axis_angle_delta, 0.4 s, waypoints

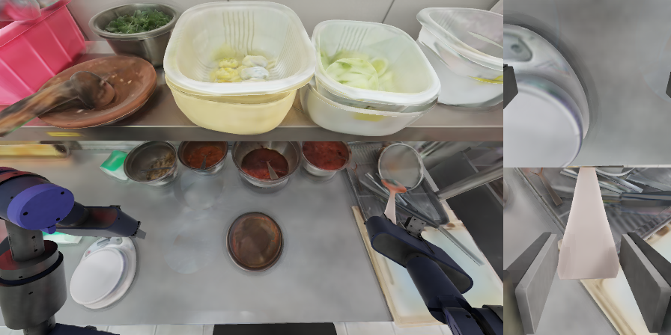R 436 -268 176, 63 -41 -66, -55 -83 0, 36. L 419 474 122, 0 1 -100, -2 -100 -1, 90. Camera 299 115 665, 54 -1 -84, -1 -100 1

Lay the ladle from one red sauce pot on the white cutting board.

right position: -2.4 -0.2 0.1; rotation: 0.24 0.33 -0.91 4.8; gripper: 0.0
left position: 0.1 0.2 0.1; rotation: 0.02 -0.97 0.25 0.1
